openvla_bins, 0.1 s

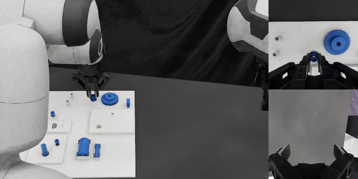R 314 13 877, 2 73 68, -11 68 -73, 85. L -145 12 1255, 0 75 66, 100 -1 0, 14. Camera 908, 0 -75 -67

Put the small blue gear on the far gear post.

128 128 128 128 128 128 255 120 126 130 128 128 128 1
